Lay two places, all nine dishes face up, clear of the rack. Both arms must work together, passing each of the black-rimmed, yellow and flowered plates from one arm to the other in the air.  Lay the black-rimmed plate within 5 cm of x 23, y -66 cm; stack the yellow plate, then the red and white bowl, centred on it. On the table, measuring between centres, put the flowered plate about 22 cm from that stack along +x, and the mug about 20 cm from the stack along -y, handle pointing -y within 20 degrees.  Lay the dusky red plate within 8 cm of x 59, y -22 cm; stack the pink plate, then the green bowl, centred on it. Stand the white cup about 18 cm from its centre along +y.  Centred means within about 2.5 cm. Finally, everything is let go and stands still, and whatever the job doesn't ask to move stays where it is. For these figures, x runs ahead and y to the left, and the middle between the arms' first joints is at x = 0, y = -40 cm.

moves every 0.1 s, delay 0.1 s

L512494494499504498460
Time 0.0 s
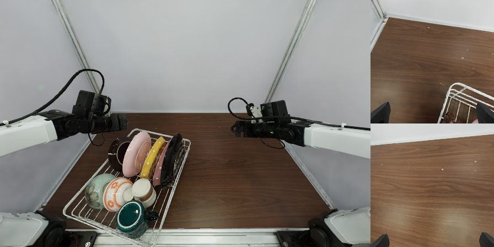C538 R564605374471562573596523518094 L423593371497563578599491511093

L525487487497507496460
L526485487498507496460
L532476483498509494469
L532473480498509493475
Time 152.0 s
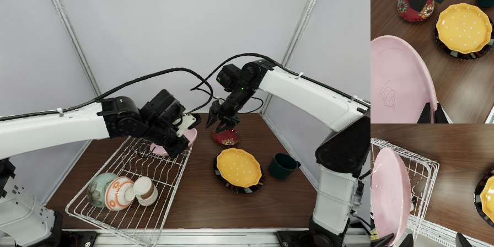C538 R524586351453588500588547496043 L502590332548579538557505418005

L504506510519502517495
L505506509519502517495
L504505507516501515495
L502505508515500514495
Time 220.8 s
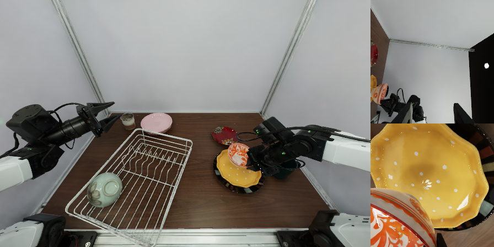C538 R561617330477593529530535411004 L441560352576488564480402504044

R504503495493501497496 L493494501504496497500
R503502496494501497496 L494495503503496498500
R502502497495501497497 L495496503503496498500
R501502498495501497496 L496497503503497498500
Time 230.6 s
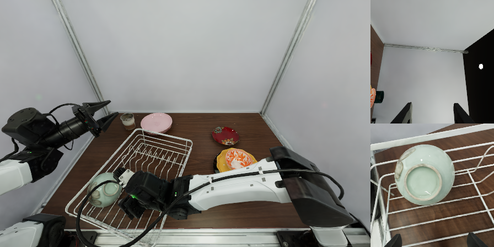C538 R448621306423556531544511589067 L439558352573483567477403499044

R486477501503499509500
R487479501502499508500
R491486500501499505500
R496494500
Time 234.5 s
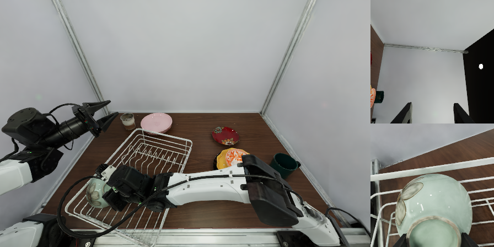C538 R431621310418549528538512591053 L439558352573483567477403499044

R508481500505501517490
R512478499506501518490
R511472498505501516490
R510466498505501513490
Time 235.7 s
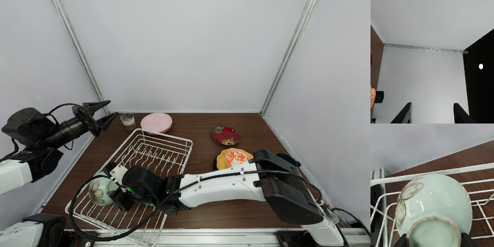C538 R437616310414541529537512592053 L439558352573483567477403499044

R503426497502501510490
R502429497502501511490
R503420497502501512490
R502423497502501513490
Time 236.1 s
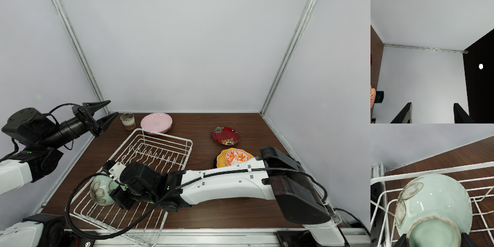C538 R439614310416546529538511592053 L439558352573483567477403499044

R501424497502501513490
R500426497503501515490
R499430497503501515490
R499433497503501515490
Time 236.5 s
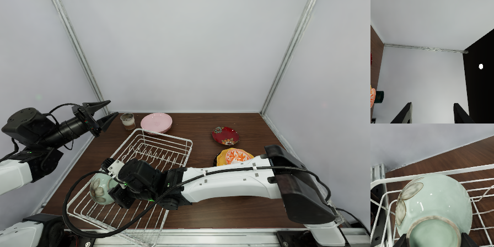C538 R439611310416547529538511592053 L439558352573483567477403499044

R499434497503501514490
R499436497503501514490
R499443497502501513490
R499457498502501510490
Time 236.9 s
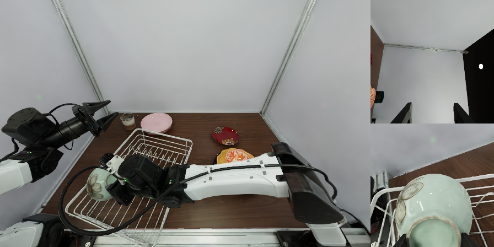C538 R440601310414541530538512592053 L439558352573483567477403499044

R498476499501500507490
R497495498
R498510497
R499515497499499497490
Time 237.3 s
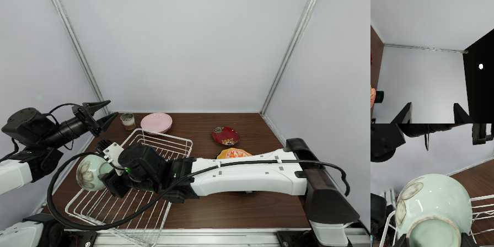C538 R439591311411532532538514592053 L439558352573483567477403499044

R499515497499499497490
R499515497499499497490
R499515498499499497490
R499514498499499497490
R499514498499499497490
R499514498499499497490
R499514498499500497490
R506508511495499500490 L498504503499502502500
R513502524491498504490 L496509507497504503500
R514498525491499505490 L496510507497504503500
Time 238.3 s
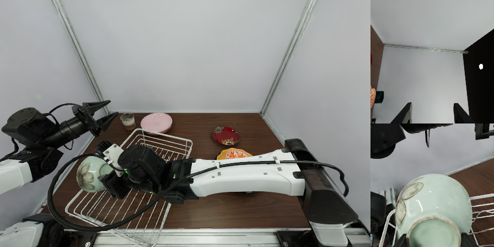C538 R439594309411534529536516592053 L438558353572484567478402500044

R520485535489499509490 L498512505497506503500
R524466541489500513490 L500512502498507503500
R527453541487498518490 L499512503499507503500
R522448530491499517490 L500508501500506503500
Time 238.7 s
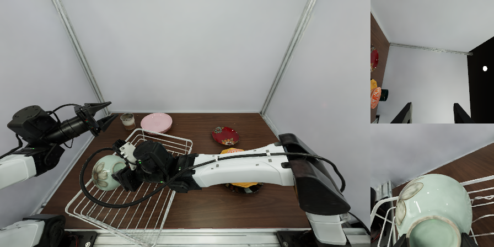C538 R444601318411538525536525590053 L436562356574488566480402505044

R523439527492498519490 L500509501501506503500
R524437524492496520490 L500510501501506503500
R530440527490495521490 L499514504501506503500
R525448522493496518490 L500512502500505502500
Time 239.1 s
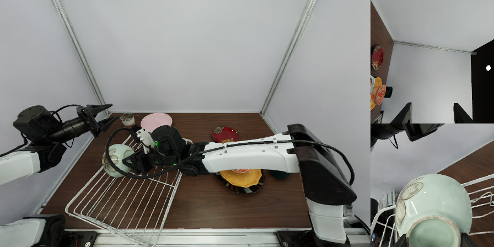C538 R450595328407531520532540586053 L435567358577491563482402508044

R528449528493497518490 L503512500502505502500
R528448527493496519490 L505512498503504501500
R532447527492494521490 L505517499503503501500
R532443532493494523490 L509523498502501500500
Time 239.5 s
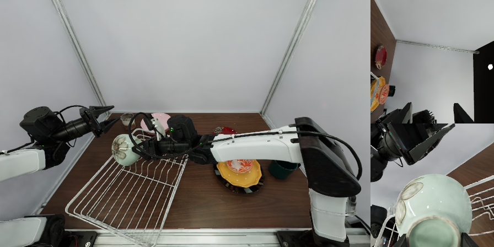C538 R456592336404524517527551582053 L435569360578491561483402508044

R531440537495494526490 L512527496502499500500
R526440532497494525490 L514525495503498499500
R517447529499493526490 L513521494504497499500
R508460526501493523490 L510517494504495498500
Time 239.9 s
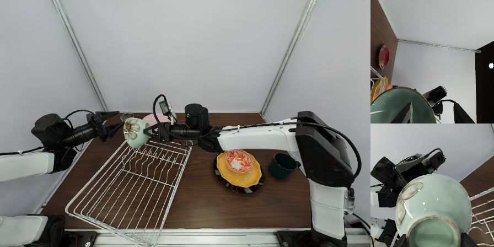C538 R464580350401504514513562577053 L438576360578490561482402507044

R501471525501493521490 L508514493505495498500
R499480523501495516490 L506510493504496498500
R500482521502497514490 L505509494503496498500
R502479518503498514490 L504508494503496499500
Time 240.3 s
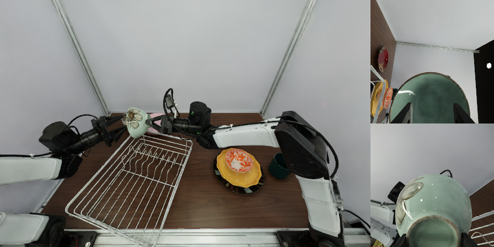C538 R462579355401491509500565576053 L441578359576486564480402503044

R501476517505499514490 L505509493502497499500
R502479517504500513490 L504511493501497499500
R503483518503501511490 L503511494500497499500
R503485518503501510490 L504511494
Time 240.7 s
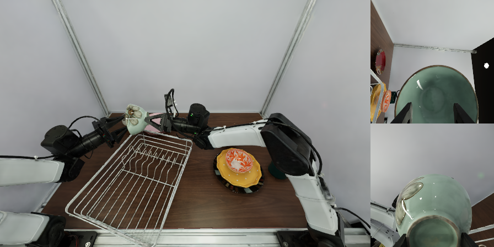C538 R460577357402481505492563577053 L442579358574484565479402500044

R504486519503502509490 L504511494500498499500
R504486519503502509490 L504511493
R505487516502502507490 L503511494
R506486514502502505490 L501508494
